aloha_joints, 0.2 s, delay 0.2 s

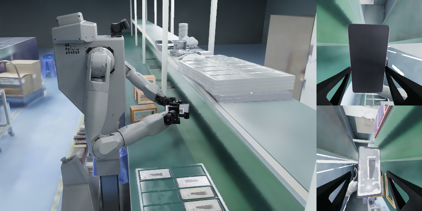R joints 7 -23 21 114 -107 -32 -13, 475 8 209, 52 85 -12, 1 -15 -99, 90. L joints 34 61 -73 -104 132 25 26, 469 76 197, 27 -96 -3, 1 -3 100, 85. Camera 89 -1682 882, 14 93 -34, 99 -15 0
[0.586, 1.070, -1.267, -1.821, 2.311, 0.434, 0.453, 0.94, 0.128, -0.403, 0.370, 1.989, -1.869, -0.564, -0.219, 0.99]

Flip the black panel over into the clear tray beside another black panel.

[0.553, 1.058, -1.227, -1.824, 2.302, 0.436, 0.459, 0.87, 0.123, -0.395, 0.371, 1.984, -1.871, -0.564, -0.219, 1.00]
